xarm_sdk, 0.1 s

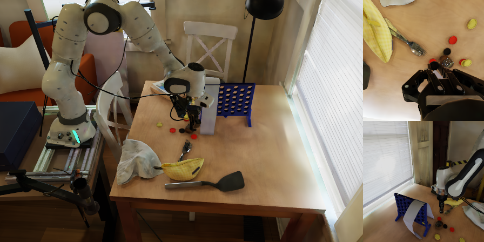R 547 21 85, -1 2 -100, -27 96 3, 31. Camera 457 -1002 1009, 2 76 -65, 100 -4 0
arm.set_servo_cartesian([547.3, 21.1, 84.7, 178.5, -0.3, -164.5])
arm.set_gripper_position(298)

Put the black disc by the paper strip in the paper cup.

arm.set_servo_cartesian([513.8, 47.8, 106.0, 180.2, -0.2, -165.0])
arm.set_gripper_position(113)
